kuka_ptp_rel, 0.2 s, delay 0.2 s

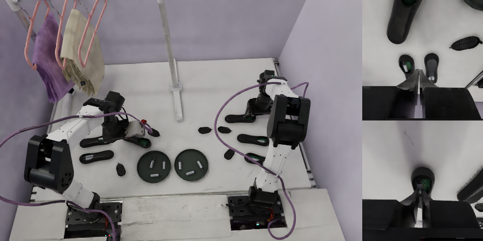R joints -12 119 85 -54 1 81, 391 -350 29, 5 -2 -100, -100 4 -5, 4. L joints -18 93 65 -60 3 68, 271 242 80, 3 -7 -100, -100 -7 -2, 3. Camera -166 -26 967, 50 -1 -86, -5 -100 -1

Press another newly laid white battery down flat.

R: PTP_REL {A1 -0.07, A2 0.08, A3 0.04, A4 0.04, A5 -0.08, A6 -0.02}
R: GRIP(3.2)
L: PTP_REL {A1 -10.94, A2 -0.32, A3 -1.92, A4 3.26, A5 0.44, A6 -10.18}
L: GRIP(3.3)
